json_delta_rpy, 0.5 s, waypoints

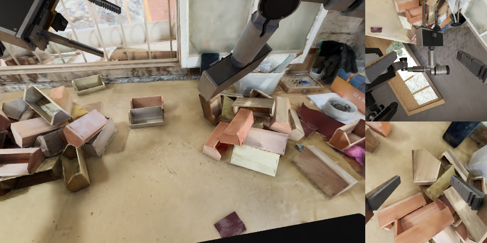R 568 -174 149, 54 0 -84, 40 -88 26, 76. L 516 83 354, -15 -91 -39, 76 -36 55, 91. Base. Head -9 43. Camera 143 -7 446, 73 -10 -68, -15 -99 -1

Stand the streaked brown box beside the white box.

{"right": {"position": {"x": 36.2, "y": -0.3, "z": -56.3}, "rotation": {"roll": -0.4, "pitch": -0.4, "yaw": 2.8}, "grip": 0.82}, "left": {"position": {"x": 0.0, "y": 0.0, "z": 0.1}, "rotation": {"roll": -0.1, "pitch": 0.0, "yaw": 0.0}, "grip": 1.00}, "head": {"pan": 0.1, "tilt": -0.1}}
